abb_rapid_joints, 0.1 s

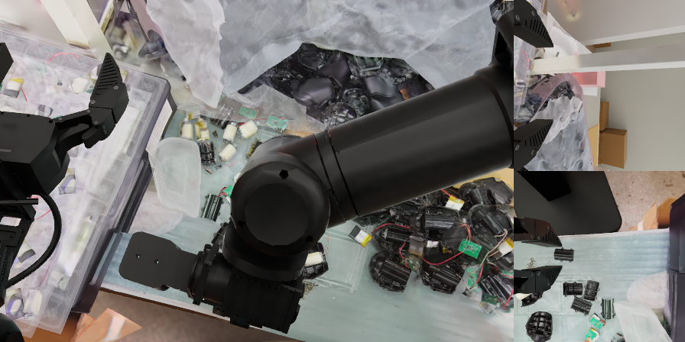R joints -88 -8 108 -107 -142 52 -57, 225 49 46, 1 0 -100, 95 -33 1, 32. L joints 7 9 14 -156 12 70 -10, 480 242 257, 95 -13 -29, -14 -99 -1, 108. Camera 175 44 750, 30 -1 -95, -4 -100 0
T_ROB_R: MoveAbsJ [-88.1,-8.2,108.3,-107.3,-142.1,52.3,-57.2], vmax, fine, tool0;
T_ROB_R: g_MoveTo 32.1;
T_ROB_L: MoveAbsJ [7.2,9.2,14.3,-155.7,12.4,70.0,-10.3], vmax, fine, tool0;
T_ROB_L: g_MoveTo 107.8;

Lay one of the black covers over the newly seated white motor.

T_ROB_R: MoveAbsJ [-87.0,-8.4,108.3,-107.3,-144.9,47.8,-60.3], vmax, fine, tool0;
T_ROB_R: g_MoveTo 33.8;
